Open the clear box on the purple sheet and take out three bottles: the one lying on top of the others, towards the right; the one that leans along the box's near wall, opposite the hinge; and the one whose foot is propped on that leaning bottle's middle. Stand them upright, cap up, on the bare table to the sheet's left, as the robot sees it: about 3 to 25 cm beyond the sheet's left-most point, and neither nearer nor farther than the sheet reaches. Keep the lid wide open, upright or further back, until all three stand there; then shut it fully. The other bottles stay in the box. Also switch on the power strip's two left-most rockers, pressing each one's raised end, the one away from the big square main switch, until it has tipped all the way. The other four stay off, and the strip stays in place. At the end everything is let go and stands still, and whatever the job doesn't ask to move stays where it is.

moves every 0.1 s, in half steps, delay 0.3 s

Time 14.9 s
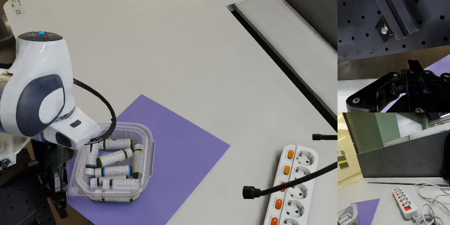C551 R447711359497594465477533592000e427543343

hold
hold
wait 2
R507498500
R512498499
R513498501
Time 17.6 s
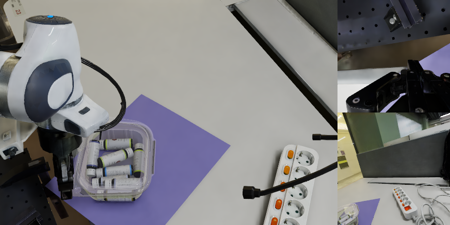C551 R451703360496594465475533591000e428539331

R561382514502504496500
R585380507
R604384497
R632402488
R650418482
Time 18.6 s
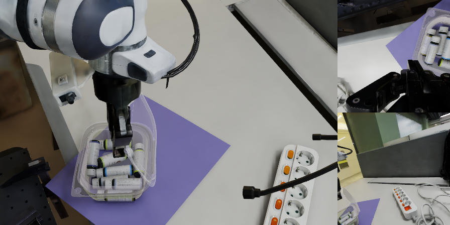C551 R482672363495596471477527594000e426537308

R609574515487498499500
R564566529489498498500
R531554539492498498500
R470540542504502495531
R420528542516508492531
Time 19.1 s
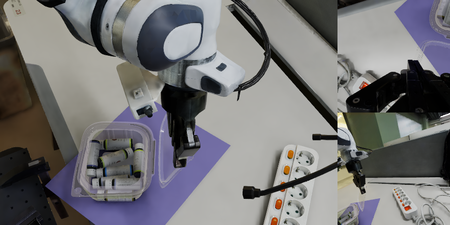C551 R505678362496595470477529593000e435539326

R379526536529514490528
R351526529538518489518
R344522524542520491510
R347518520542520491500
R371510517536518492500
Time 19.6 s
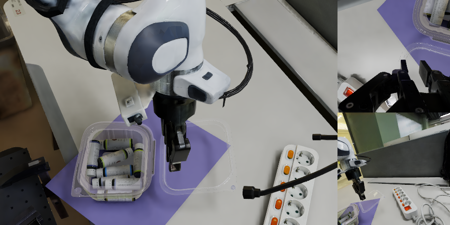C551 R500690369499597474480525595025e436542334

R394506514530514494500
R430498511519510496500
R457492508511506498500
R477490509504504499500
R484488508
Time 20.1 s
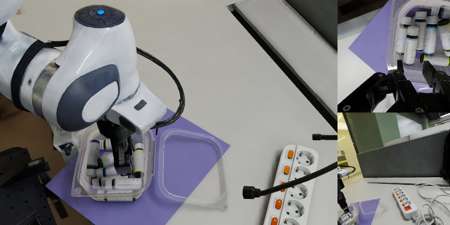C551 R479696372503600496490504599030e431538324

R487490509
R486490507
R486492505
R488494501
R493496497
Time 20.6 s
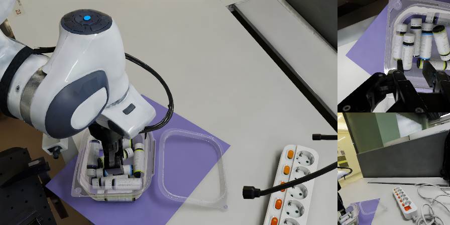C551 R476695373503600499492502600030e430538322

R499498496
R502500496
R502502496
hold
hold
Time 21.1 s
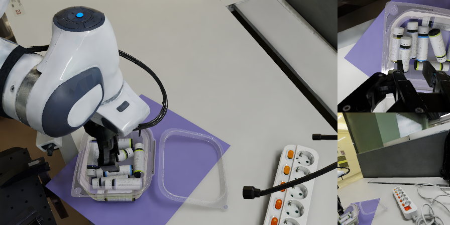C551 R474694373503600499493501600030e430538320

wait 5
R506520501501500494500
R506540501500500490500
R507560503501502484500
R504574499502504482500
R505576497501506484500
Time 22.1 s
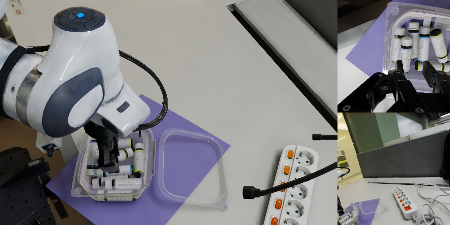C551 R474695373504600499492501600030e430538321

R505572497501506487500
R507562503502506492500
R508552509500504493500
R510546508
R509542506
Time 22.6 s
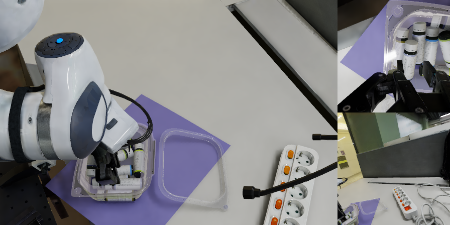C551 R474704372513599500493501600030e435542336

R508538504
R507538503
R505528504
R503520505
R502514506
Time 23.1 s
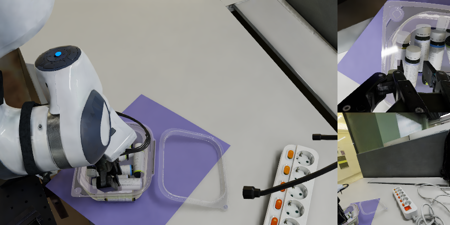C551 R474711372515599499494502600030e434548351

R500510507
R500508507
R500506507
R499506506
R498504504
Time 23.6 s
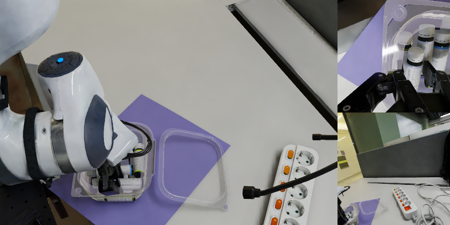C551 R475713372516599499494502600030e434551356

R497502502
hold
hold
R497500499500498500469
R497500499500498500469
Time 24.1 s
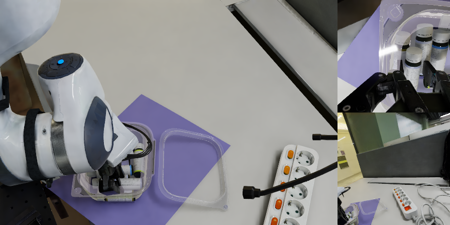C551 R475714373516599500495501600030e434552357

R499500498498498501472
R497496499498498501477
R492474496498498501477
R486454493498498501477
R480430492499498506490
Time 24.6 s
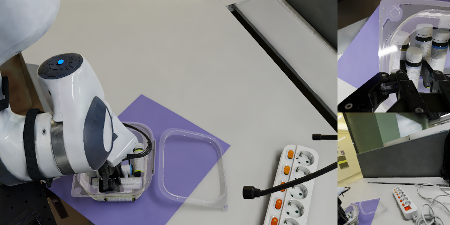C551 R475714373516599500495501600023e434551356

R477412491501500509490
R476388492503500522490
R477368494506502534490
R466362518508502555490e492448247
R449358547512500574490e502470293
R426392604515500589490
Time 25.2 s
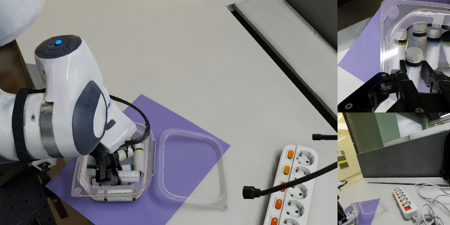C551 R475706373514599496497504600023e433544341

R425430631515498589490
R444466623510496568490e478522641
R458492640505496567490e455556739
R468510655500494570490
R474520668499494576490
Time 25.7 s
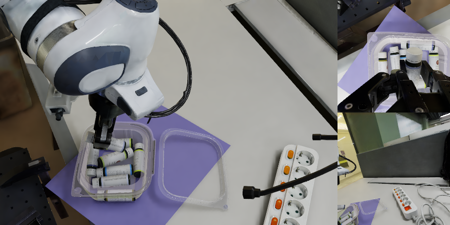C551 R465687384470595503503498600023e433539322

R479530674498494579490
R478536670499496583490
R480530669501498587490
R487528654502498581490e630696617
R492524641503498575490e632692580
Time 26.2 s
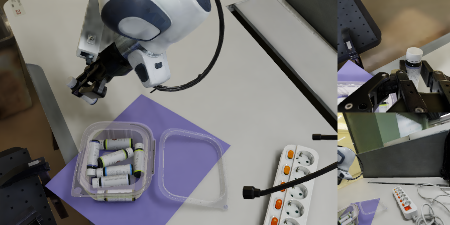C551 R452684415428569507507497600023e430554360

R502540605501500558490
R510556575499500542490
R518566541500498524490
R519568521500496514490
R521538510500496507490
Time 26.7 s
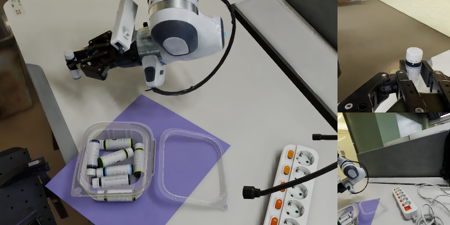C551 R444693442405529509510499600023e447586382

R523508506
R525490505
R525486505
R524490500
R522496497
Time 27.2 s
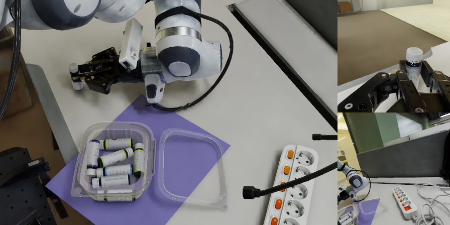C551 R443707445403523508508501600023e453603385

R521500495
R521502498
R521500498
R521500498
R519500499
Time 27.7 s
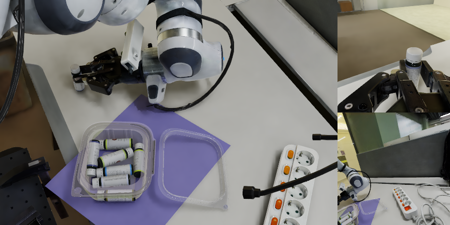C551 R444709446403523507508500600023e453605385

R519500499
R519500499
R518500498
R512500497
R505500497
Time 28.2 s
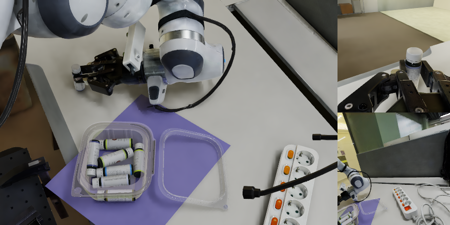C551 R445709446403521508508500600023e454606385

hold
R496500498
R496500498
R496500498
R496500498
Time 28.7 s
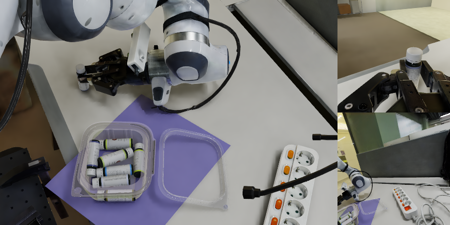C551 R447709446403521509509500600023e456607385

R496500498
R496500498
R496500498
R496500498
R496500498
R496500498
R496500498
R498500497500500500525
R498500497500500500525
R499500498500500500525
R500496500501502502516
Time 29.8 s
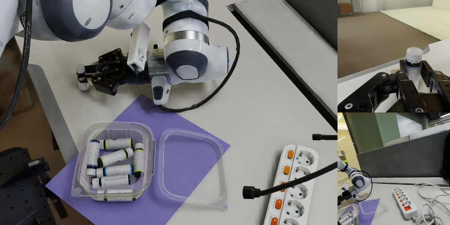C551 R447709446403521508508500600023e456607385

R523484499501502502508
R545474496
R563456496
R574438495
R583404490501498502500
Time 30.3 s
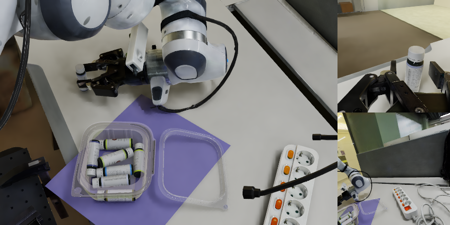C551 R447709445403523507508501600048e456607385

R587378482502496499500
R586396439511482480482
R585424398518470463482
R571462362526460449485e459368475
R554490345530456441495e432354471
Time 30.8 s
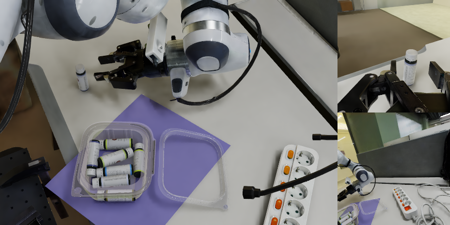C551 R458701444403524508508500600048e459604382

R538506339532454437500
R528510336533452439500
R519508347530456445500
R513504360529460451500
R507498389526470463500
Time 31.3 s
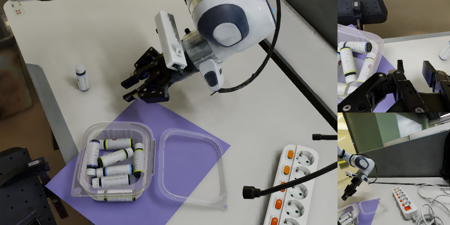C551 R477698418420559488478490597030e453583378

R504492413521476471500e459410436
R498486448516486484500e479438449
R499484474512492492500
R500482493508496497500
R504484502506498498500
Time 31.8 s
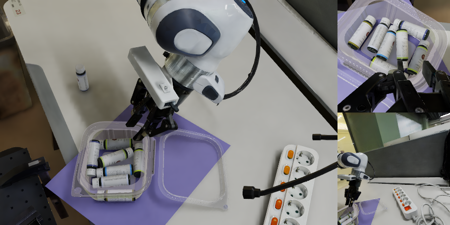C551 R482702396444581481453488588030e440566371

R505488504506498498500
R506488505
R505490504
R504490502
R503494501
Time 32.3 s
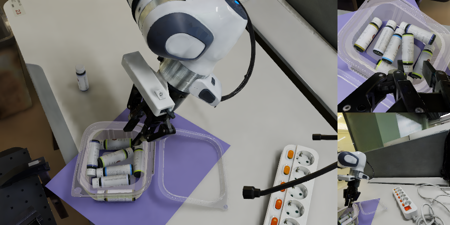C551 R481701393447583482451487586030e439562368

R503496498
hold
hold
hold
hold
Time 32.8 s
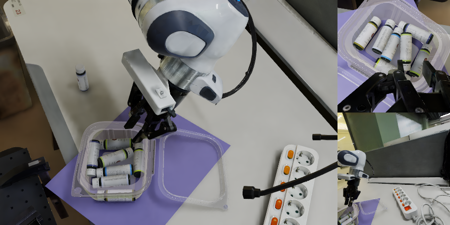C551 R481699394447583484451485586030e438560367

hold
R485518496
R469536490
R455552487
R446562488501504502500
R453560496
R467556498
R482550505
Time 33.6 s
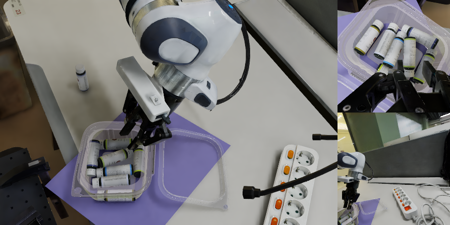C551 R478703391447583482450486585030e438561367

R491548508
R495546511
R496548512
R499540513
R502530513
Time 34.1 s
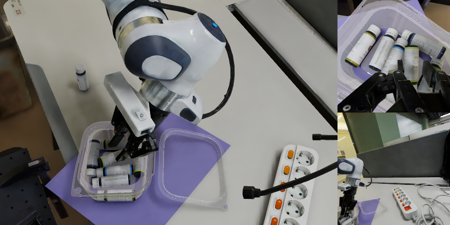C551 R472709389447583483451486586030e437562369

R503522515
R504518517
R505516518
R504516517
R506516513
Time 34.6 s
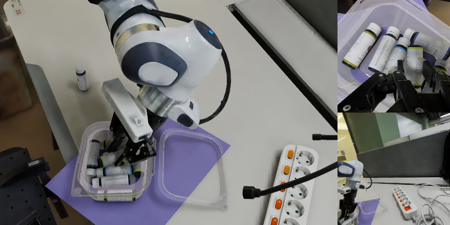C551 R471713389447583482450487586030e437565372

R505512507
R505508504
hold
hold
hold
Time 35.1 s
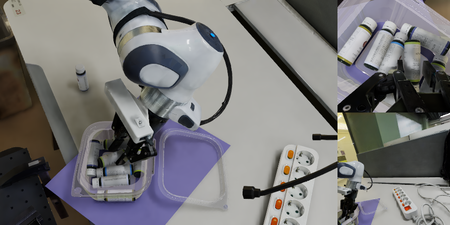C551 R472715391447583484452485586030e438566373

hold
R500498500500500500470
R500498500500500500470
R500496500500500500473
R499496498498500501477
R494476492498500501477
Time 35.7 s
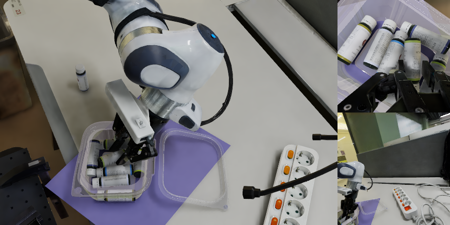C551 R472716391446583484452485586025e438567373

R492456484498500501477
R488434479500498500490
R486414473503496501490
R482392474512490499490
R478376474522484500490
R470368489537472501490
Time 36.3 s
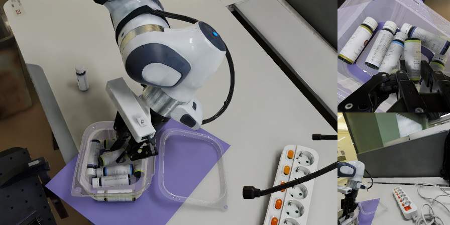C551 R473713390446583485452485586023e438565371

R467366501551464504490
R460398527563456503490
R458432545569452501490
R458466560572450499490
R462488569573450501490
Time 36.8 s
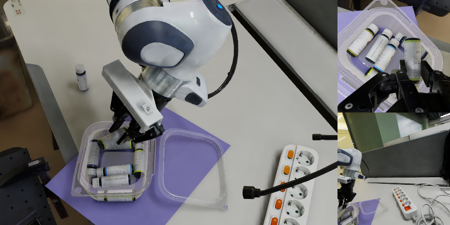C551 R474694391448585493440469574023e435552357

R467500576572448499490
R474502576572448499490
R481504578571448498490e524516520
R484506583571448498490
R485504585570448500490
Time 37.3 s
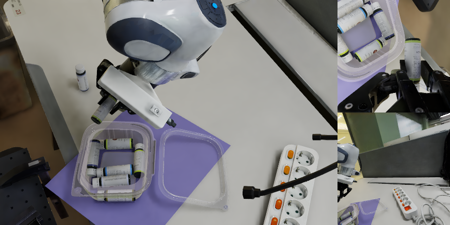C551 R468688405445582516423443529023e435547349

R484504586572448502490
R482504587572448502490
R483506589572446502490
R483508589572446502490
R484508591572446502490
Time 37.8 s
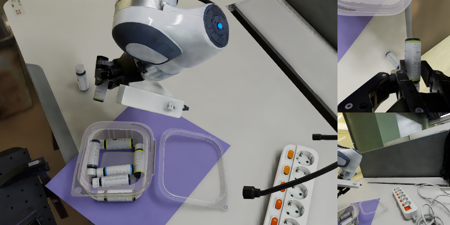C551 R465687421438571534422443475023e440551354

R483508592572446502490
R483510592573446504490
R482522590573448504490
R483534589572448502490
R487564569556458503490
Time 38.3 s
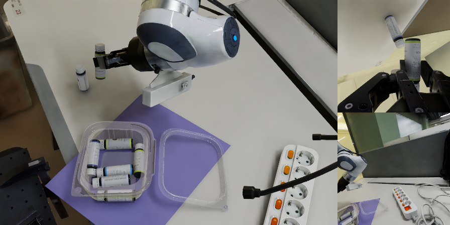C551 R462687437425553539438466429023e448562364

R489588551539470505490e564620544
R491598530522482504490e556606532
R493596512513488505490
R497566502507492503490
R497538499503492501490
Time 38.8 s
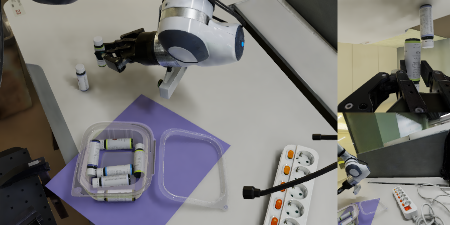C551 R460695451415539536460497409023e458579373

R493520500500494500490
R490512500499494498490
R488516496497494499490
R488522493497494499490
R487528492497494499490e513518498
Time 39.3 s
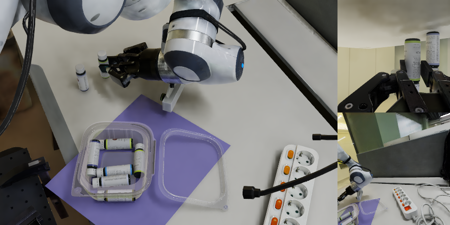C551 R461706452414536536461500408023e463590375

R486530490497494499490e515518497
R487524492
R489518491
R490512490
R489510491497494499490
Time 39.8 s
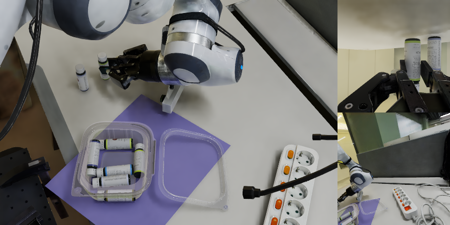C551 R461709453414536536462500408023e465592375

R489510491497494499490
R488510489496494498490
R489508491
R492506496
R496502498
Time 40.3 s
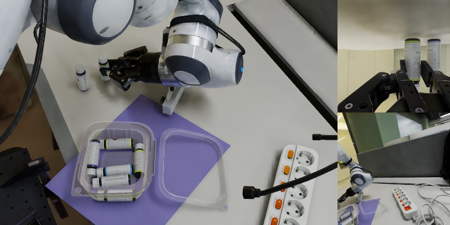C551 R461710453414536535462500407023e466593375

hold
hold
hold
R499500498500500500525
R499500498500500500525
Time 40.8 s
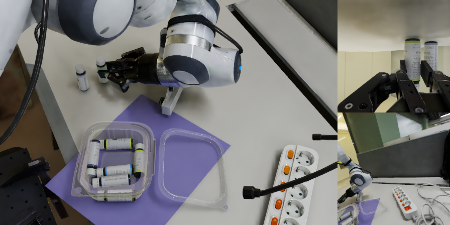C551 R460711452413537533464500407023e465593375

R501500497500500500525
R501500497500500500517
R520488491500500500508
R539478483
R556458476e527480469
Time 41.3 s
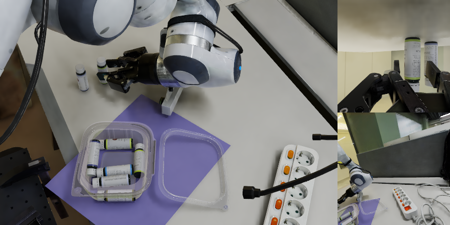C551 R460711452413537533464500407044e466593375

R564436473e530470463
R568398465497504502500
R567368459494508502500
R541386421476524497481
R514414382457540490481
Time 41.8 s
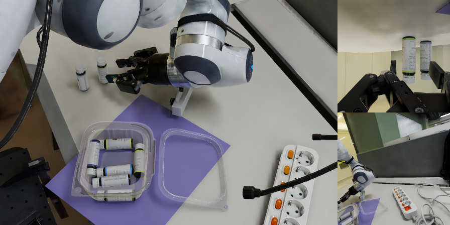C551 R467707449414538533464499407048e468590372

R482454350443552488484
R461478336435560483493e398326410
R447490333434562482500e387340405
R441492335434564482500
R444490337434566482500
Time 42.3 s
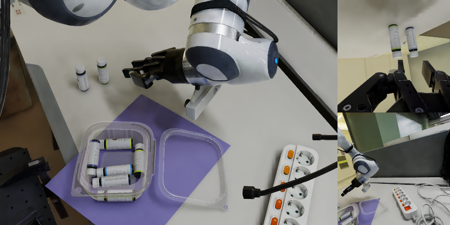C551 R478695434423550540446482418028e464572362

R451490340436566481500
R456486353442562482500
R462486366447556483500
R468482393458546488500
R475482418468536488500
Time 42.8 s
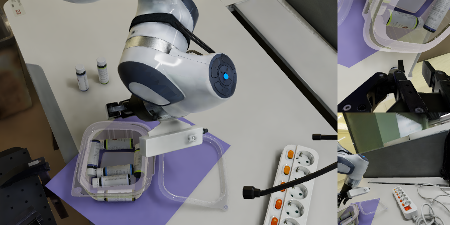C551 R472699404447576537417462458028e448551348

R486482451481524494500
R493482476492514496500
R499484491498508497500
R502488496
R502490499
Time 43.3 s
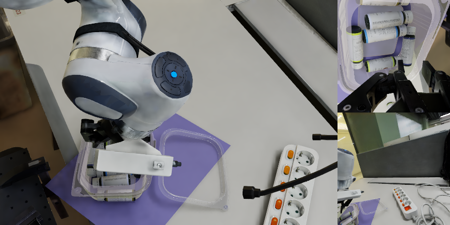C551 R467699387460588528408462489028e438543338

R502490499
R500490500
R500490500
R500494500
hold
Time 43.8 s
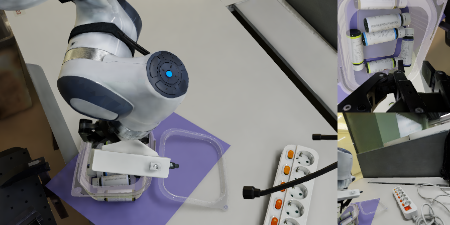C551 R467698386462588528408463491028e437542336

hold
hold
hold
hold
R497518507511504509500
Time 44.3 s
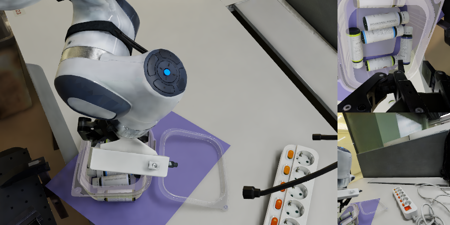C551 R467697386463588528407463492028e436542335

R492532513521508517500
R486552522535512527500
R489568527543514534500
R499570530542514530500
R507570532537512526500
R510560529528508517500
R508548529521506510500
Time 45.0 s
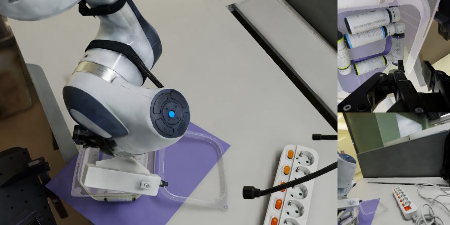C551 R462701388454578543412453492028e441545340

R506538527515504504500
R502528528513502501500
R500524524513502501500
R499524523513502501500
R496526519511504502500
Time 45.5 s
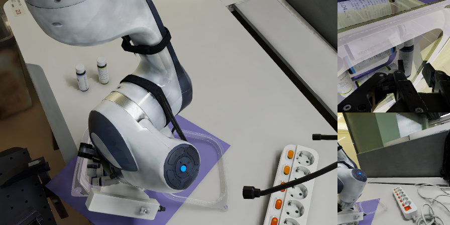C551 R461710388449569552417446490028e452553350

R494528519510502500500
R494524519510502500500
R495518518510502500500
R498514518510502500500
R500512517510502500500
